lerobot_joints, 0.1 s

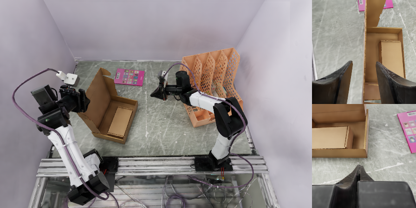R joints 28 104 62 18 -50 -11, 354 22 156, 17 95 -25, 97 -20 -11, 0. L joints 32 50 68 -56 39 26, 233 335 294, 85 -23 -48, -25 -97 1, 43. Camera -183 45 949, 51 -5 -86, -2 -100 4
{"right_j1.pos": 27.7, "right_j2.pos": 103.7, "right_j3.pos": 62.5, "right_j4.pos": 18.3, "right_j5.pos": -50.1, "right_j6.pos": -11.0, "right_grip.pos": 0, "left_j1.pos": 31.6, "left_j2.pos": 50.1, "left_j3.pos": 68.0, "left_j4.pos": -56.2, "left_j5.pos": 38.9, "left_j6.pos": 26.0, "left_grip.pos": 47}

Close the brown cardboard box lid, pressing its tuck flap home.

{"right_j1.pos": 27.7, "right_j2.pos": 103.7, "right_j3.pos": 62.5, "right_j4.pos": 18.3, "right_j5.pos": -50.1, "right_j6.pos": -11.0, "right_grip.pos": 0, "left_j1.pos": 15.8, "left_j2.pos": 44.8, "left_j3.pos": 65.2, "left_j4.pos": -53.3, "left_j5.pos": 23.0, "left_j6.pos": 20.5, "left_grip.pos": 48}
